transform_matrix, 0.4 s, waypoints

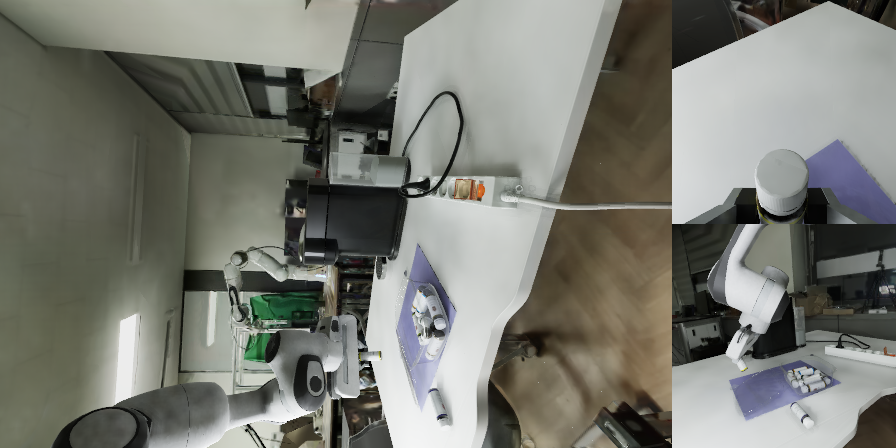R 660 224 125, 29 45 -85, 84 -54 0, 23. Camera 44 -495 315, 88 46 -11, -8 -9 -99
matrix: 0.460 0.841 0.286 0.660 0.712 -0.541 0.446 0.224 0.530 -0.002 -0.848 0.125; gripper: 0.023

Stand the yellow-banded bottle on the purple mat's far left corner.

matrix: 0.382 0.832 0.402 0.715 0.569 -0.554 0.607 0.216 0.728 -0.003 -0.685 0.086; gripper: 0.018
